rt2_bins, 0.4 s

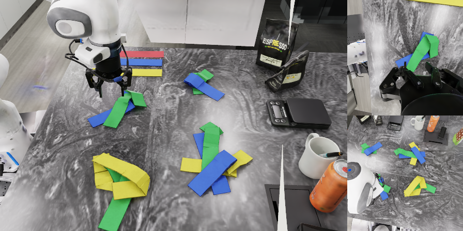R 378 -5 88, -3 3 -100, 100 -2 -3, 66. Camera 472 -766 711, 11 71 -70, 99 -14 1

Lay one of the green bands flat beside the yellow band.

0 123 99 127 128 129 86 65
